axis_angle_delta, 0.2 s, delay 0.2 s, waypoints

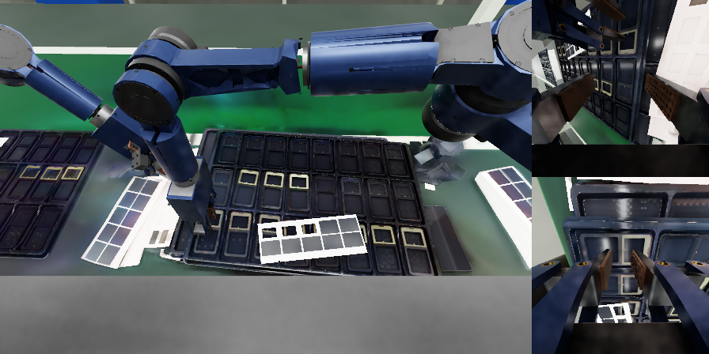R 237 127 64, 0 -1 -100, 100 -8 0, 25. L 324 173 118, -13 -61 -78, 4 78 -62, 63. Base. Head 0 57. Camera 22 2 570, 55 1 -84, 0 -100 -1

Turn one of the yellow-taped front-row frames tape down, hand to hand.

right position: 0.0 0.2 -0.3; rotation: 0.63 -0.15 0.76 0.9; gripper: 2.6
left position: -0.1 0.1 0.1; rotation: 0.04 0.34 -0.94 0.1; gripper: 6.5
base: 0.0 0.0 0.1
head: 0.0 -0.3
